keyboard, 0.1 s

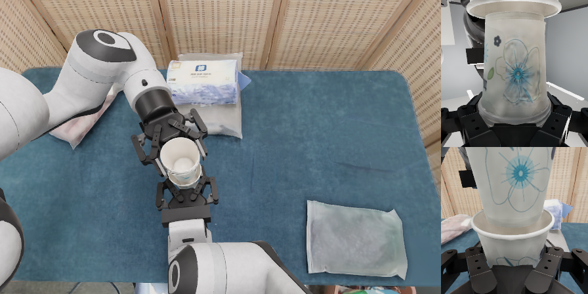R -73 654 201, -12 25 96, 99 2 12, 57. L -61 510 172, 46 -6 -88, 89 1 47, 70. Camera 862, 1 93 37, 100 -1 0

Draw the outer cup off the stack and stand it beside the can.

R> x1 L> r2 s1 x1
